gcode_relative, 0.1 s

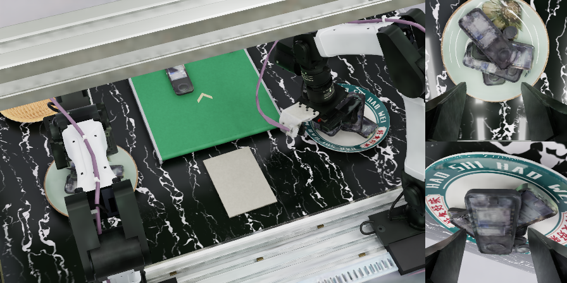R 283 -255 50, -15 -22 -96, 89 39 -23, 67. L 292 308 136, 56 1 -83, 1 -100 0, 64. Camera -522 323 1198, 57 -20 -80, -33 -94 0

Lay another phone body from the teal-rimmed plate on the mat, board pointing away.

T1 G91 G1 X0.0 Y0.0 Z0.0 A0.0 B0.0 C0.0 S67.8
T2 G91 G1 X0.0 Y0.0 Z0.0 A0.0 B0.0 C0.0 S64.4
